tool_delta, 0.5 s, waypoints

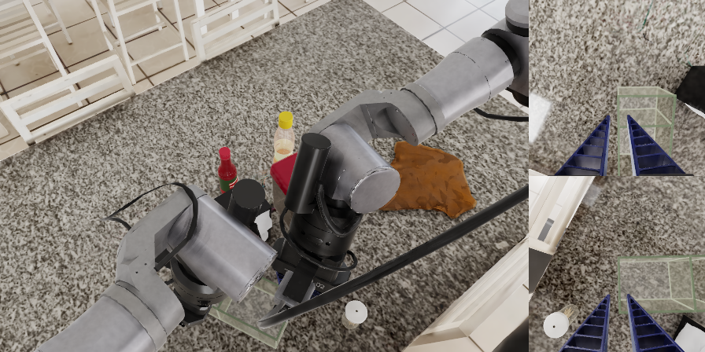R 46 664 187, -21 89 -41, -89 0 45, 24. L -103 663 198, -22 97 10, 43 0 90, 23. Camera 770, 0 84 55, 100 0 0

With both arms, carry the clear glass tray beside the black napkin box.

R498501497496501507507 L498500499500500501501
